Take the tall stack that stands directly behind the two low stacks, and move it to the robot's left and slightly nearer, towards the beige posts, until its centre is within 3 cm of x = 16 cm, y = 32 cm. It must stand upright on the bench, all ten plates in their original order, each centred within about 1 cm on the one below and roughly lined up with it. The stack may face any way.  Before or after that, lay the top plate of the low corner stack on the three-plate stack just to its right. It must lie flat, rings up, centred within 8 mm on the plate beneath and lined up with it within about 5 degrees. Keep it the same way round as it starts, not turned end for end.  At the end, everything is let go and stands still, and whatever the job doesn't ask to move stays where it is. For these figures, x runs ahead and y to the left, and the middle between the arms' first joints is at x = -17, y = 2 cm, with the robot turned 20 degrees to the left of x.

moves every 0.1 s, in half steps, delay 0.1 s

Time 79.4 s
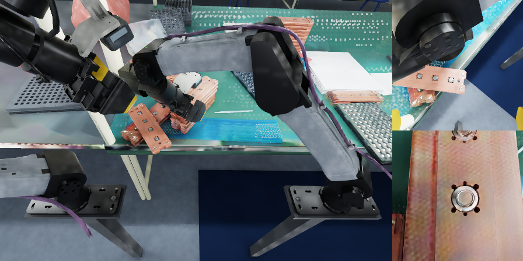C550 R496612365534579551583501444092 L469561324550574545567500425081

R508518497507500491500
R508512497505500493500
R506506501505500493500
R506504501505500495500
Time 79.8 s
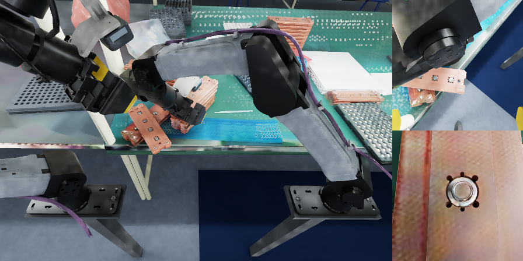C550 R496614364535578551583500444092 L469561324550574545567500425081

R506504501505500495500
R504502500505500495500
R504504500505500495500
R504504499503500494500
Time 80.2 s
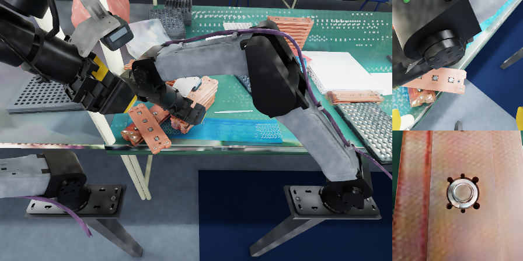C550 R496614364536578552583500444092 L469561324550574545567500425081

R504500499
R504496499
R504496499
R504496499
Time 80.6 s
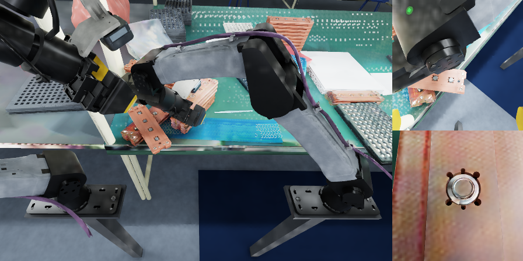C550 R497615364537576553583500444092 L469561324550574545567500425081

R504496499
R502496498
hold
hold
